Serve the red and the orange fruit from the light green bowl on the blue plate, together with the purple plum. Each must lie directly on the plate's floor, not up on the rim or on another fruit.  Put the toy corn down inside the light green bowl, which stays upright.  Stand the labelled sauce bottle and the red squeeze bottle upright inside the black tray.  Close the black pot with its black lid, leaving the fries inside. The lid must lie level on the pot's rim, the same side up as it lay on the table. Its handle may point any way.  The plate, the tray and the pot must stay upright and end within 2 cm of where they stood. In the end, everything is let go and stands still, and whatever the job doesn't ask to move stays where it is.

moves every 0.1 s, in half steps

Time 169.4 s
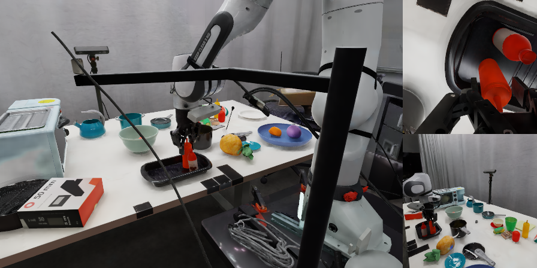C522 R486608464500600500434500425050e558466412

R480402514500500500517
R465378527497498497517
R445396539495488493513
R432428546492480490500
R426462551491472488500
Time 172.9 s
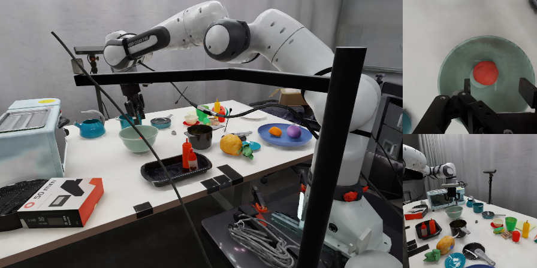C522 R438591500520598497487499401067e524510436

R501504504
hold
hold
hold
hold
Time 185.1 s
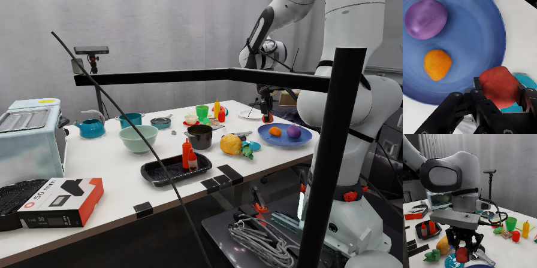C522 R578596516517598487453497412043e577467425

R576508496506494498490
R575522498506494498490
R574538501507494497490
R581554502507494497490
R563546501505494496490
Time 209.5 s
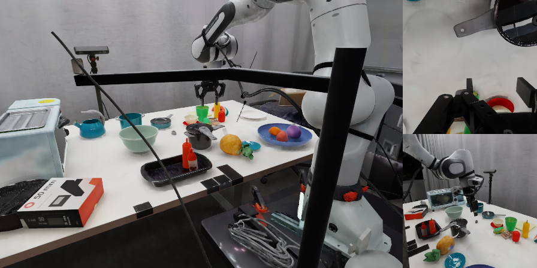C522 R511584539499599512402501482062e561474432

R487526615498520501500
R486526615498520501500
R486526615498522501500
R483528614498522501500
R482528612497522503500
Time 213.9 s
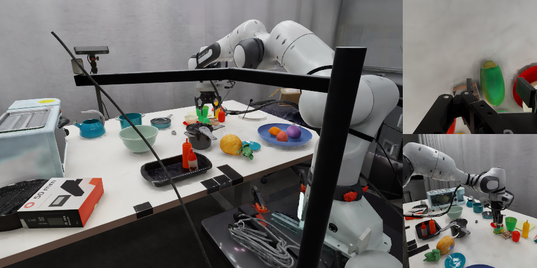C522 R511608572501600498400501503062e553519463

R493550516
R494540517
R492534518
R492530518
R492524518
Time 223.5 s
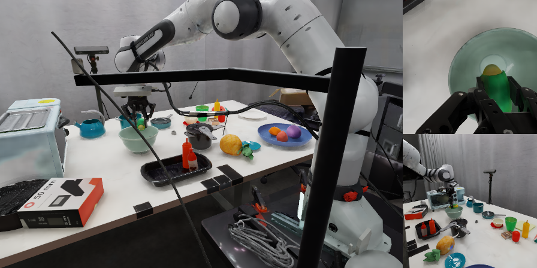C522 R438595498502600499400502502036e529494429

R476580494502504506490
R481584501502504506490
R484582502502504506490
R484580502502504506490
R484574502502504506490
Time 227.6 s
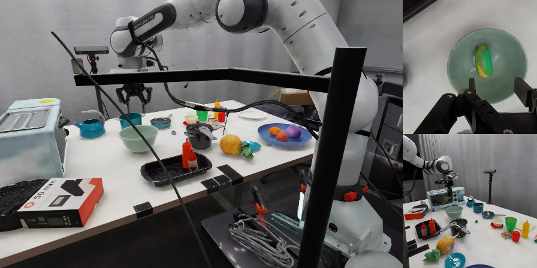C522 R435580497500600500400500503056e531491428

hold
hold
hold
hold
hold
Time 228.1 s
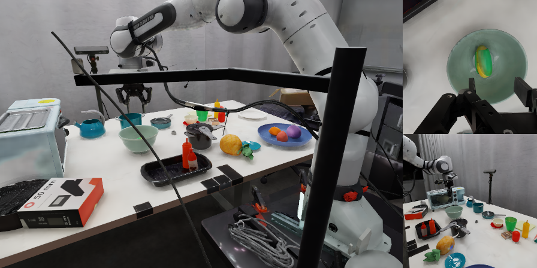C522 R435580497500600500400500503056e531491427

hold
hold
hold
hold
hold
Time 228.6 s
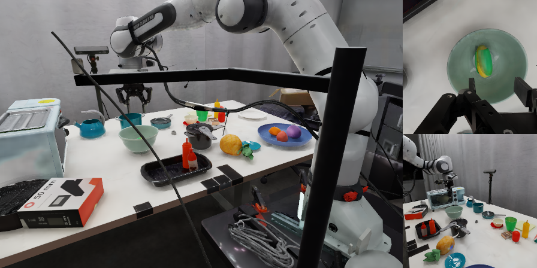C522 R435580497500600500400500503056e531491427

done
